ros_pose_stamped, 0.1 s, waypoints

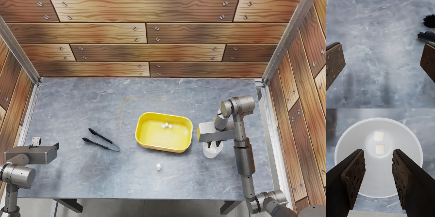R 409 -237 97, -1 0 -100, 11 -99 0, 27. L 373 437 146, 59 -1 -81, 0 -100 1, 78. Camera -34 -44 1188, 49 1 -87, 1 -100 -1
right_pose: {position: {x: 0.4086, y: -0.2373, z: 0.0967}, orientation: {x: 0.998, y: 0.056, z: -0.007, w: 0.001}}
right_gripper: {position: 0.0272}
left_pose: {position: {x: 0.3734, y: 0.4371, z: 0.1462}, orientation: {x: 0.951, y: 0.000, z: 0.309, w: 0.006}}
left_gripper: {position: 0.0780}

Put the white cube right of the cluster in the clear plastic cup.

right_pose: {position: {x: 0.4388, y: -0.1900, z: 0.1393}, orientation: {x: 0.990, y: 0.138, z: 0.005, w: -0.001}}
right_gripper: {position: 0.0256}
left_pose: {position: {x: 0.3728, y: 0.4390, z: 0.1451}, orientation: {x: 0.951, y: 0.000, z: 0.309, w: 0.006}}
